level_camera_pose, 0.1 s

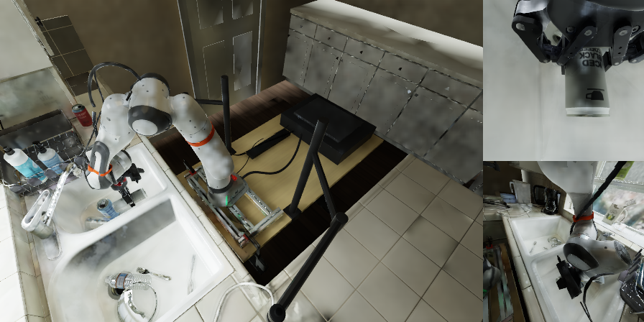R -555 1040 602, 18 96 -20, -53 26 80, 57. Camera 918, 0 77 64, 100 0 0
R361760400518596480447526580057

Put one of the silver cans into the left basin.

R365752401519596480448527581057
